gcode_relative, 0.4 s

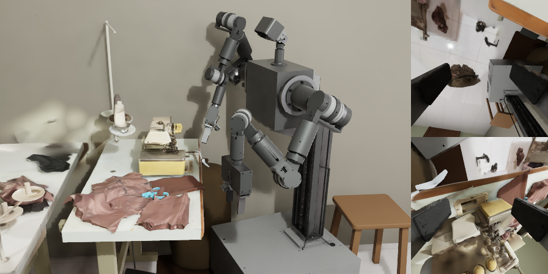R 294 -139 124, 41 25 -88, 33 85 40, 86. L 379 415 87, 1 1 -100, 2 -100 -1, 86. Camera 950 1679 845, -32 -88 -34, -94 34 0

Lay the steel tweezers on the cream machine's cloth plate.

T1 G91 G1 X0.2 Y5.0 Z-20.9 A-2.4 B3.8 C-5.1 S86.0
